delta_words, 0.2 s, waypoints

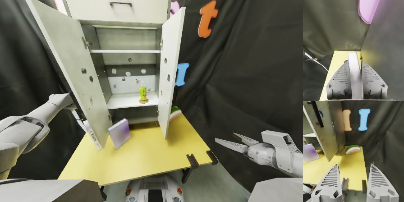R 423 422 310, -22 49 84, 97 -1 26, 119. L -536 514 713, -2 69 72, 99 -11 12, 48. Base. Camera 765, 0 50 86, 100 0 0

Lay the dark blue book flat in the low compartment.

R right 0 tipaway 0 close 1 L left 15 near 3 ccw 1 close 42 B500500500
